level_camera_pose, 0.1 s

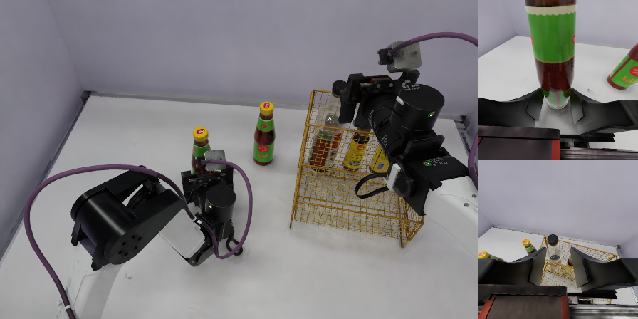R 226 463 549, -11 5 99, 99 0 11, 54. L -89 732 558, -25 8 97, 97 5 25, 53. Camera 777, 0 77 64, 100 0 0
R556616387489505599599500511054 L478683390475508597597505525053

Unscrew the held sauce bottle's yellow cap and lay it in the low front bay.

L480675387478507597598503522013
